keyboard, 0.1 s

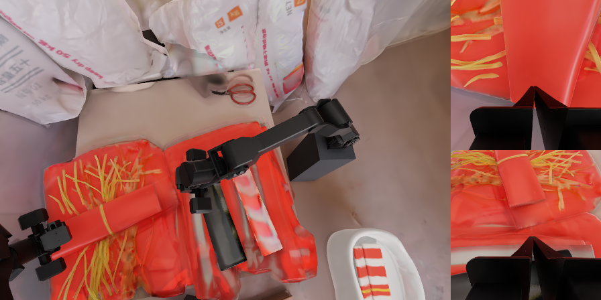R -124 653 122, -62 78 -11, -13 3 99, 0. L -524 700 -27, -15 97 22, 39 26 -88, 0. Camera 1184, -1 94 35, 100 1 0

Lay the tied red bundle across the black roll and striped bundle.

R> a21 f7 s2 q3 j2 L> a14 r2 s5 k3 q1 j4
